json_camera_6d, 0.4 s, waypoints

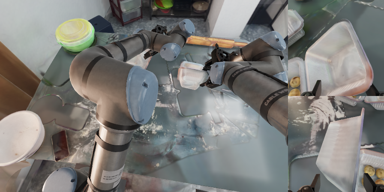R 284 -85 754, -50 31 81, 7 -91 40, 71. L 32 -245 917, -51 17 85, 71 -47 52, 73. Camera 781, -6 -50 -86
{"right": {"position": [0.284, -0.085, 0.754], "rotation": [-0.865, -0.256, -0.432, 0.072, -0.915, 0.397], "gripper": 0.071}, "left": {"position": [0.032, -0.245, 0.917], "rotation": [-0.487, -0.865, -0.121, 0.712, -0.473, 0.520], "gripper": 0.073}}

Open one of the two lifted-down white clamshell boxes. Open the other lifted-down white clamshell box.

{"right": {"position": [0.292, -0.053, 0.765], "rotation": [-0.874, -0.210, -0.439, 0.043, -0.932, 0.360], "gripper": 0.071}, "left": {"position": [0.033, -0.244, 0.935], "rotation": [-0.362, -0.930, -0.064, 0.769, -0.336, 0.544], "gripper": 0.073}}
